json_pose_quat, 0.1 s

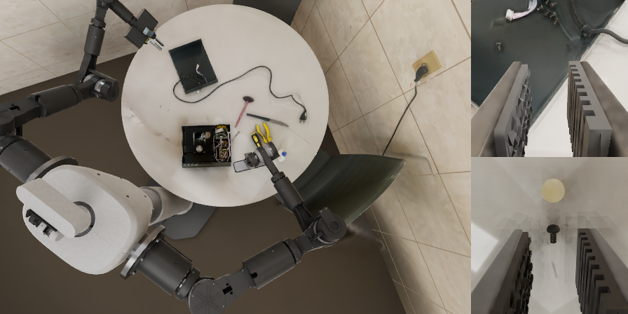R 425 -281 33, -1 0 -100, 76 -65 0, 18. L 629 368 139, 5 -71 -71, -100 -7 -1, 15. Camera 298 -293 1338, 10 7 -99, 58 -81 0
{"right": {"position": [0.425, -0.281, 0.033], "rotation": [0.001, -0.909, -0.418, 0.003], "gripper": 0.018}, "left": {"position": [0.629, 0.368, 0.139], "rotation": [0.259, 0.675, -0.631, 0.282], "gripper": 0.015}}

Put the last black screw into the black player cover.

{"right": {"position": [0.425, -0.280, 0.033]}}
